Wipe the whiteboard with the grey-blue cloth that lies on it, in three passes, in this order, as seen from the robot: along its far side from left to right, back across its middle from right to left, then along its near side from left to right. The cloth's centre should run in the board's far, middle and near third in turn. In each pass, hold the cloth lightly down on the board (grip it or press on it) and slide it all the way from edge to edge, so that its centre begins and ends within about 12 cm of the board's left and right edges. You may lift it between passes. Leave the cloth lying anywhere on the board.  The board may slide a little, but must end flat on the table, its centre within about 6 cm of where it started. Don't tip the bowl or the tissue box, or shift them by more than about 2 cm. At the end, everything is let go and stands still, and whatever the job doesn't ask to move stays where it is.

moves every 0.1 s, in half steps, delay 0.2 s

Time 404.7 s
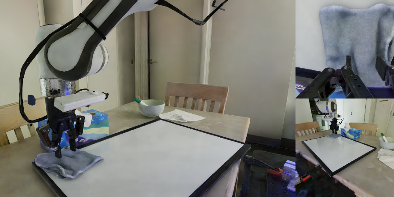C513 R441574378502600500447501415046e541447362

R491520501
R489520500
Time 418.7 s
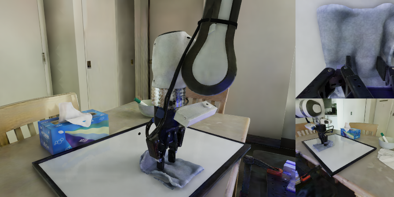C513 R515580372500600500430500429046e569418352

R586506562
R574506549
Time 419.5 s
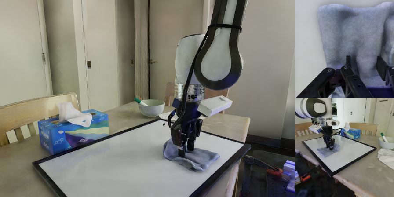C513 R533580390500600500429500429046e577416359

R579510560
R568508547
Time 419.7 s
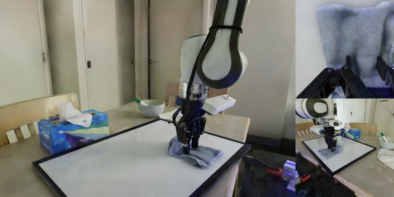C513 R537580394500600500429500429046e579416361

R566510547
R561510543
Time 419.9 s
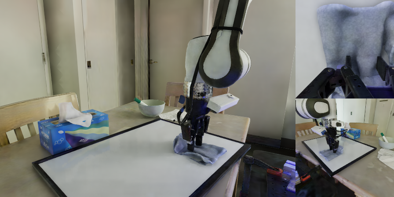C513 R542580399500600500429500429046e581416362

R557510541498494499500
R550512539
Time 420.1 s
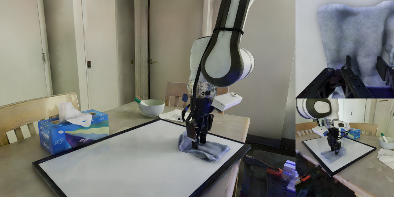C513 R546580403500600500429500429046e583416364

R540512531
R531512526
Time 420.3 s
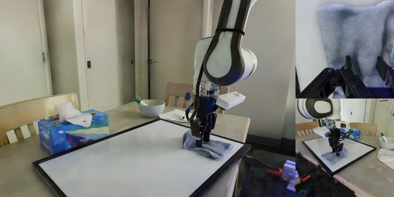C513 R550579406500600500429501429046e585416365

R524514523
R518516521
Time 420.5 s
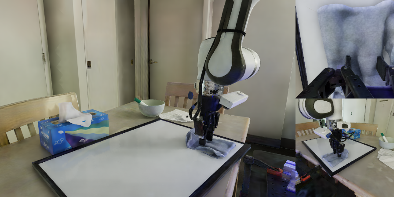C513 R553580409500600500429501429046e586416366

R516516521
R515518518
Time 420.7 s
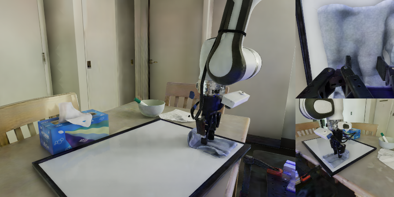C513 R555580410500600501429501429046e587416367

R517518519
R517518519
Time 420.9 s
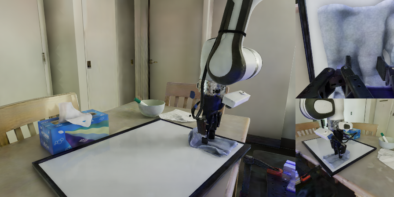C513 R556580411500600501430501429046e587416367

R516518516
R512518513
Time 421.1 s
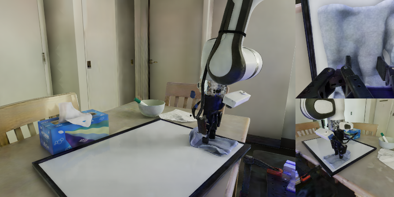C513 R557580412500600501430501429046e588417367

R507516509
R506516506
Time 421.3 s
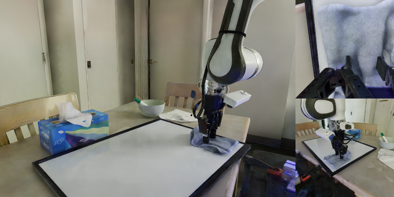C513 R557580413500600501430501429046e588417368

R504516506
R500500500500500500500
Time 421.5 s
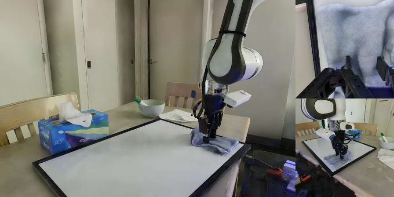C513 R558580413500600501430501429046e588417368

hold
R500498500
R500496500
R500494500
R500492500
R501490498
R501490498
R501490498
R501492498
R501492498
R501492498
R501492498
R501492498
R501492498
R501492498
R501470498
R501448498
R500408500
R499374502
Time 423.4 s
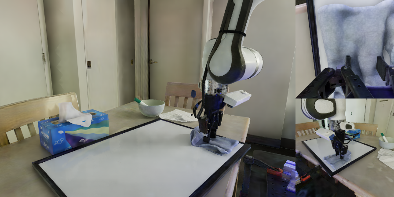C513 R558579413500600500429500429046e589416367

R501346503504496499540
R506330500506496500540
